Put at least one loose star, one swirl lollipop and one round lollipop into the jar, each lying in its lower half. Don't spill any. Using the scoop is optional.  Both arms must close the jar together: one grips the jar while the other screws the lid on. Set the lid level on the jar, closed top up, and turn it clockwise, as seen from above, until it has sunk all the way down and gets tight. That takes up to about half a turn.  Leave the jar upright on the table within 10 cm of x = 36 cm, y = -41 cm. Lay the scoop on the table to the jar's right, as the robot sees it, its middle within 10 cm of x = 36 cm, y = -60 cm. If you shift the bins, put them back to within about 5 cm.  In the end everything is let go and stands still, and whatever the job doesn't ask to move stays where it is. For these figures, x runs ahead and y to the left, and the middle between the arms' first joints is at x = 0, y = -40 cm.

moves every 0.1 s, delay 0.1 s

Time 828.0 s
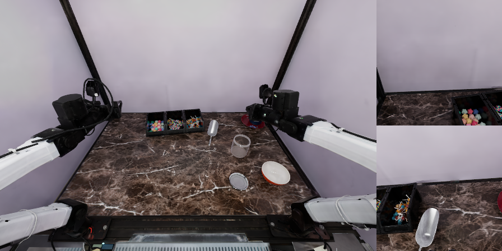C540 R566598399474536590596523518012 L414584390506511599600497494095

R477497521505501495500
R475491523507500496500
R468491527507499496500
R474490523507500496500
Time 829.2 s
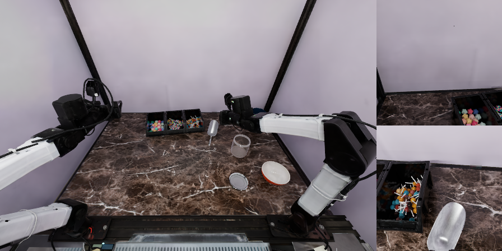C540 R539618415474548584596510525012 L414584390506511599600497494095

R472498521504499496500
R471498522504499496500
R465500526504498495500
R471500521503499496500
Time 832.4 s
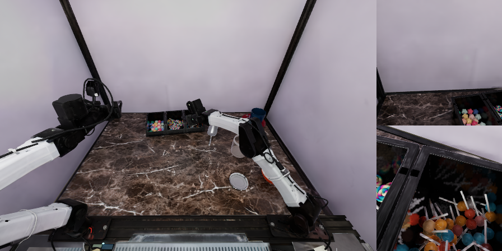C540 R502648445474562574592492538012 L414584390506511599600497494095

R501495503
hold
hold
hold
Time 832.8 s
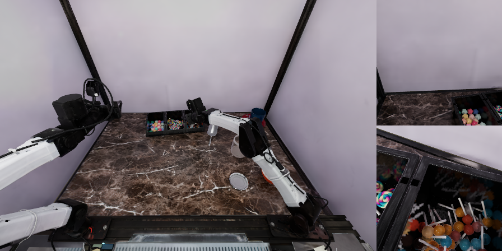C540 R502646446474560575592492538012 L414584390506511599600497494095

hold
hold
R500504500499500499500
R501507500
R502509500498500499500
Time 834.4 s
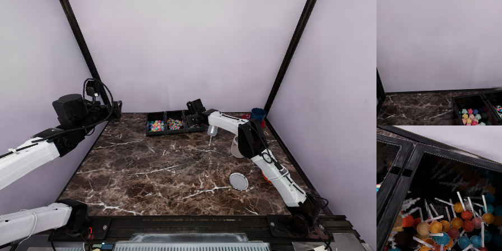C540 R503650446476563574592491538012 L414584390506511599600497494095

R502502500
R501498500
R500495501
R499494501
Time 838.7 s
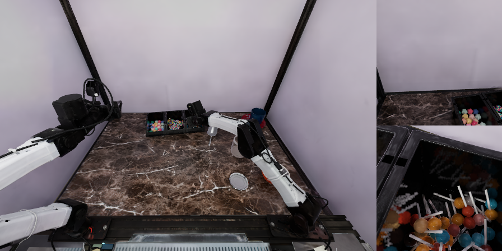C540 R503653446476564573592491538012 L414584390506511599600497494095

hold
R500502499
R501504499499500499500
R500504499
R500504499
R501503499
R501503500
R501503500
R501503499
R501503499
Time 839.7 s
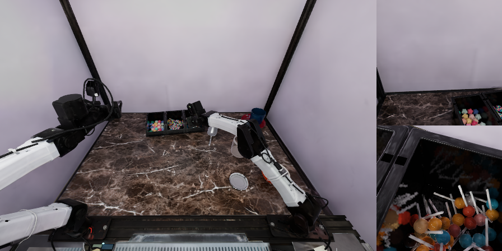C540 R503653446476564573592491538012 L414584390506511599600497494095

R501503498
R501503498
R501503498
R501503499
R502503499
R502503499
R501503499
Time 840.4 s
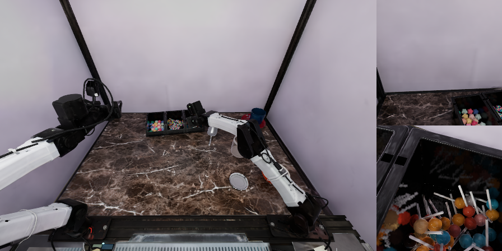C540 R503653446476564573592491538012 L414584390506511599600497494095

R501503499
R501503499
R501503499
R501502499
R501503499
R501503499
R501502499
R501503499
R501502499
R500502499
R500502499
R501502499500500499495
R501502499500500499495
R501502499500500499495
R501502499500500499495
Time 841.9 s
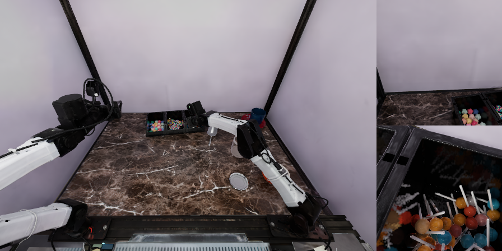C540 R503653446476564573592491538004 L414584390506511599600497494095

R502502499
R501502499
R501502499
R500502499
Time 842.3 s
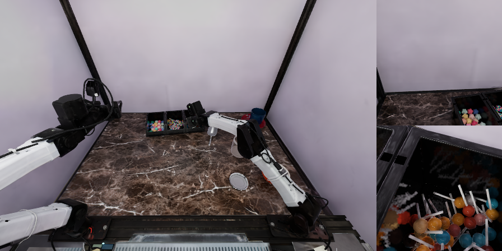C540 R503653446477564573592490538001 L414584390506511599600497494095

R501502499499500500507
R500502499
R500502499
R500502499
R500502499
R500502499
R499501498
R499501499
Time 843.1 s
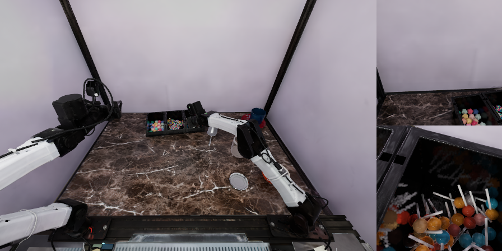C540 R503654446477564573592490537002 L414584390506511599600497494095

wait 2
R499496501501499501500
R500491503
R500485504502500502500
R499479504503500503500
R500472505505500504500
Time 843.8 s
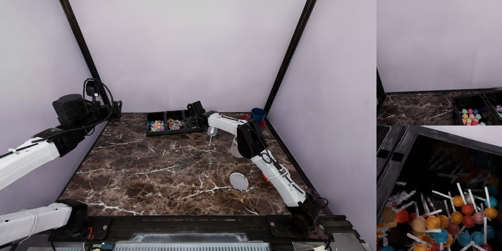C540 R504654446477565573592490538001 L414584390506511599600497494095

R500466506506500504500
R500458507507500505500
R500451508508501506500
R501434508510501507500
R502418508513501509500
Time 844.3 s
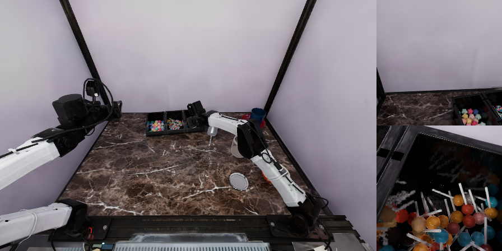C540 R504654446477565572592490538001 L414584390506511599600497494095

R502419509513501509500
R500422511514501510500
R497429512514501510500
R496427511515501510500
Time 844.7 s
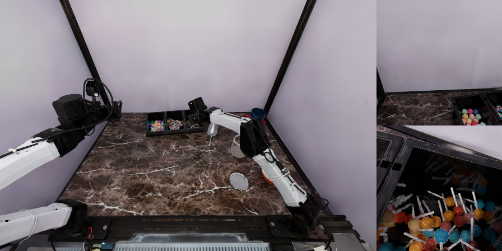C540 R506648445477565572592491538001 L414584390506511599600497494095

R495418510516501511500
R495417511517501511500
R494417511517501512500
R494420512517501512500
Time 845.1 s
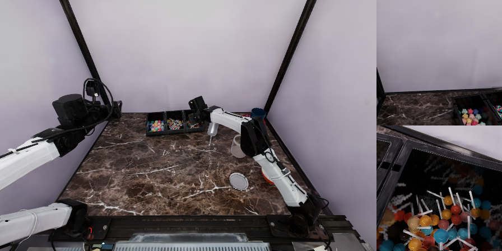C540 R506646445477566572592491538001 L414584390506511599600497494095

R494426512517501511500
R494431512516501510500
R494432512516501510500
R495435512515501510500
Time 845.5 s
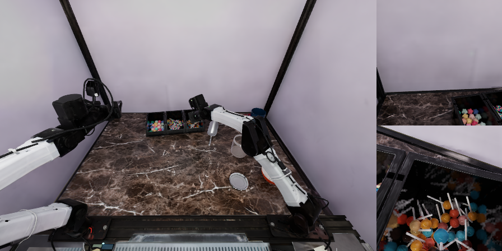C540 R506643445477564573592491537001 L414584390506511599600497494095

R495443512514501509500
R495458510511501508500
R496477508508501505500
R498494506504501502500
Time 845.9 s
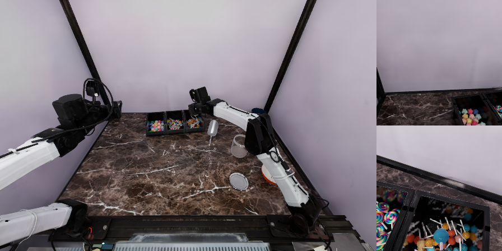C540 R505628447472554579593494537001 L414584390506511599600497494095

R500503503
R501506502
R500508501
R500508500
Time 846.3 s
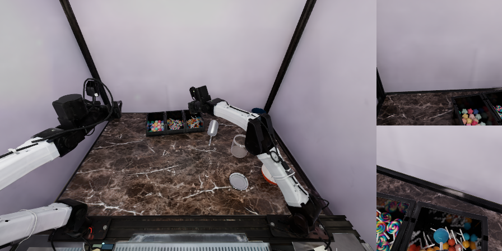C540 R504625448472551581593495536001 L414584390506511599600497494095

R500508500
R500509500
R500509500
R500509500
R500509500
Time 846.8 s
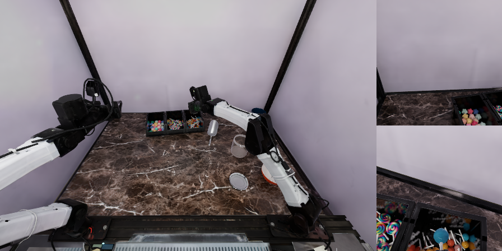C540 R505625448472551582593495535001 L414584390506511599600497494095

R500510500
R500509499
R500508499
R500505499
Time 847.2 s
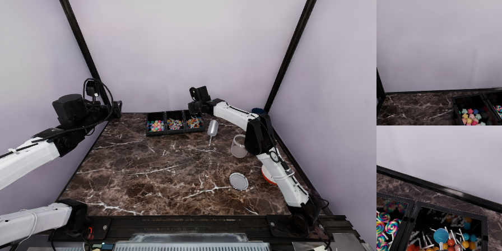C540 R504626448472551581593495535001 L414584390506511599600497494095

R500503499
R500503499
R507497488495500498500 L506509506496501501460
R514490477491500497500 L512518513492503502460
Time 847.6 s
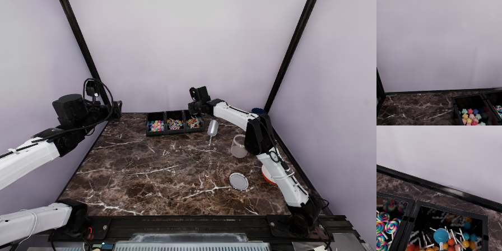C540 R504626448472552581593494535001 L414584390506511599600497494087

R522485467487500496500 L517527520487504502460
R528474459485501497500 L522529522485506503475
R529461458487501499500 L524521521487506502481
R533463458487501500500 L526518520488507501493
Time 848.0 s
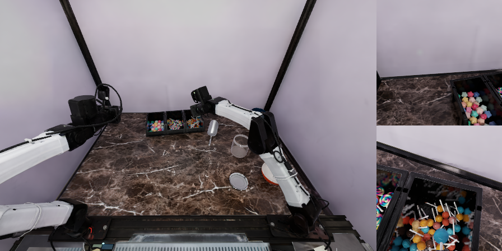C540 R510628441477563574593492536001 L418595396507525596600500492034

R537476458485501499500 L527520521487507501500
R538490458483501498500 L527522522486508501500
R539497458482500498500 L527524522485508501500
R539499457482500498500 L528524522485508500500
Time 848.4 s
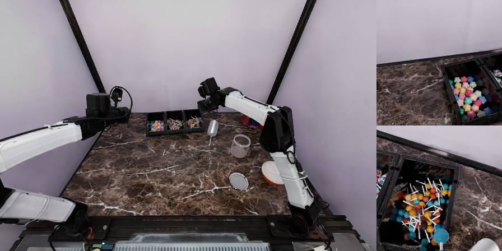C540 R520621432480571567594493534001 L424604403511540591599502487031

R538497457482500499500 L528524521485507500500
R538493457483500499500 L529525520484507501500
R538492457483500499500 L528526520484507501500
R538495455483500499500 L527526520484507501500
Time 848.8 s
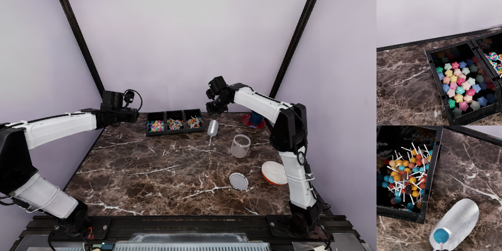C540 R532621424485581556594495534001 L431614411515555582598501481031

R538496454482500498500 L527528519483507501500
R539498453482499498500 L528529519483507501500
R537497454482499498500 L528528517483508501500
R538498452482498498500 L527529517483508501500
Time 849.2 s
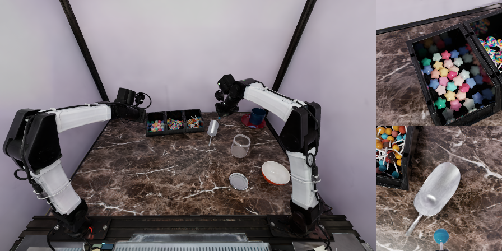C540 R543621415489589544595497531001 L437624419518567572597500476031

R538498452482498497500 L525530518482508502500
R538499451482498497500 L524529518482508502500
R535500453482497497500 L521529516482508502500
R531502455484497498500 L517526512483508502500
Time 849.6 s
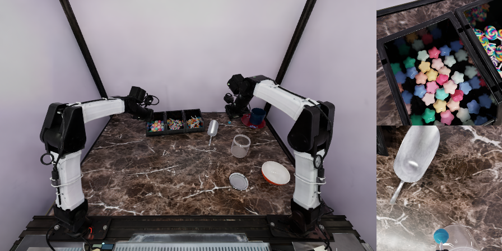C540 R555621406493595532595497530001 L443634427520578560596497472031

R526503459485497499500 L514522508485508502500
R521502463487497499500 L510518505487507502500
R514499470490497500500 L506512500490506502500
R510499472491497501500 L504509499491505502500
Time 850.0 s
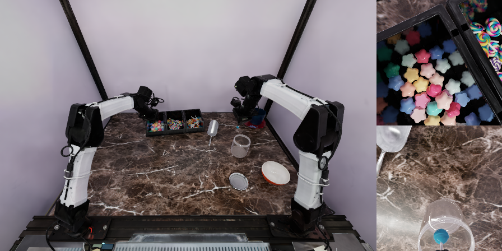C540 R564622400496598521596498529001 L447641433521585549595495468031

R509500473492497501500 L503507499492504501500
R509500474493498501500 L503506502493504501500
R509499476493498501500 L503507501493504501500
R508498477494498501500 L502508500493504501500
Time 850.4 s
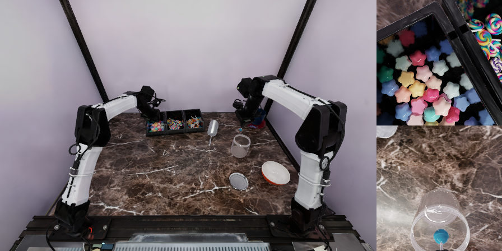C540 R566623397497599517595498530001 L448643435521587544594494466031

R508498478494498501500 L502507499493504501500
R508498477493498501500 L501506499494504501500
R505497479494498501500 L500504497495503500500
R503497480495498502500 L499503495496503500500
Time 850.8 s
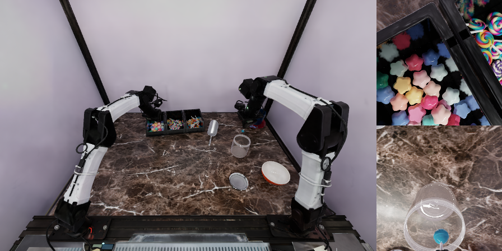C540 R569624395498599514596498529001 L449645437521589540593494465031

R501496482496498502500 L499501494496502500500
R500496483496498502500 L499500496497502500500
R500495484497498502500 L499499497
R500496484497498502500 L499499497
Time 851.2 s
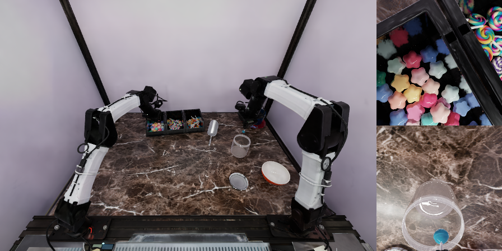C540 R569624394498599513595498530001 L449646436521590538593494464031

R500496485497498502500 L499499498
R500497490498499501500
R500500495
R500503498
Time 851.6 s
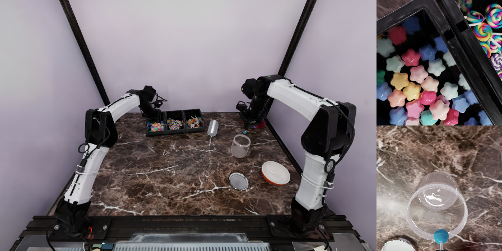C540 R569622391496599512595500531001 L449645436522591537593493463031

R500503500
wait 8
R499512501
R499523500
R498535499
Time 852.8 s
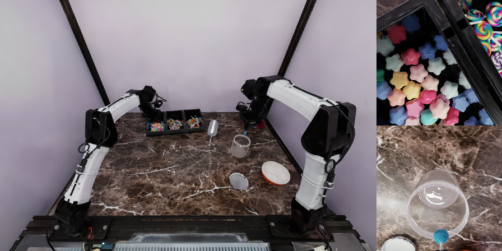C540 R569624390497599510595500531001 L449645436522591536593493463031

R498536500
R496529506505500502500
R495523510506500503500
R495518512507500503500
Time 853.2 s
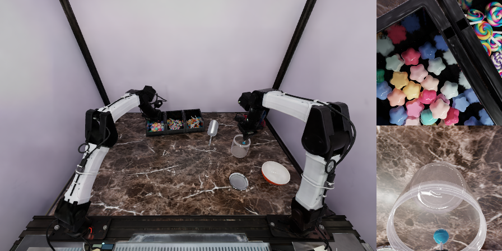C540 R570639388498600505595500531001 L449645436522591536593493463031

R495519512506500502500
R496521510505500502500
R496522510504500501500
R497517509504500501500
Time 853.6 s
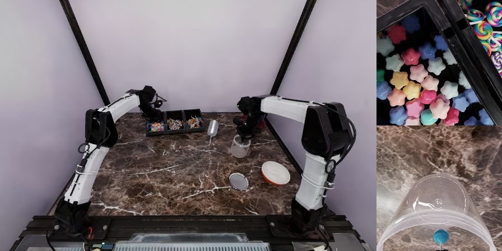C540 R570644389497600508595500531001 L449645436522591536593493463031

R497511507
R498508505
R498506503
R499506502500500500514
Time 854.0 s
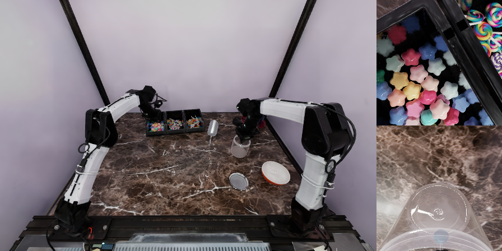C540 R569646391496599511595500531001 L449645436522591536592493463031

R499506501499500500511
R499505500499500500507
R499505500
R500503500
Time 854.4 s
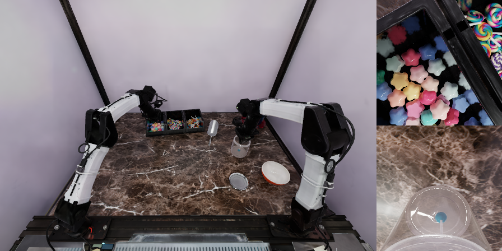C540 R569647391496599511595500531012 L449645436522591536592493463031

hold
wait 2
R500487497 L500507501
R501474496 L500514501499500500500
R501473496 L500514501
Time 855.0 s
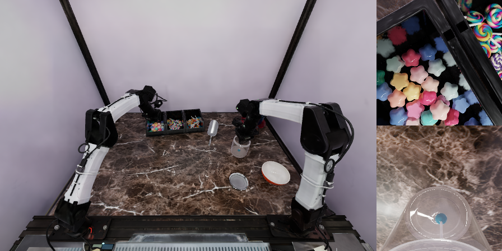C540 R569648391497599510595500531012 L449645436522590537592493463031

R501465497504500501500 L499521499496500501500
R501462497508500503500 L498525497495500502500
R501461495509500503500 L498525497494500502500
R501463494514500504500 L499521498496500501500
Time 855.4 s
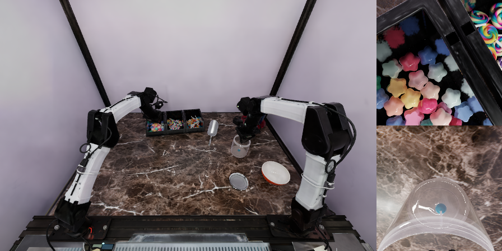C540 R569643390496599510595500531012 L449650437522591536593493463031

R502473492514500505500 L499515498497500501500
R502483492514500504500 L499511497497500501500
R500484498515499505500 L499512498497500501500
R498484503516499505500 L499514498497500501500
